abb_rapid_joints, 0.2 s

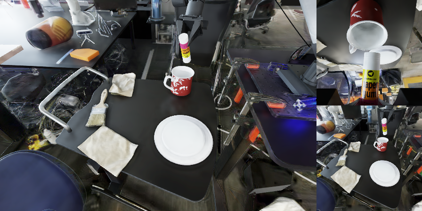R joints -29 132 108 -76 -35 76, 416 -76 225, 15 58 -80, -95 30 4, 27. Camera 443 458 438, 8 -71 -70, -99 -11 0
MoveAbsJ [-28.7,131.7,108.0,-76.4,-35.4,76.4], vmax, fine, tool0;
g_MoveTo 27.3;

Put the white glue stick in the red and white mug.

MoveAbsJ [-29.2,131.6,108.5,-76.7,-38.6,74.9], vmax, fine, tool0;
g_MoveTo 15.2;
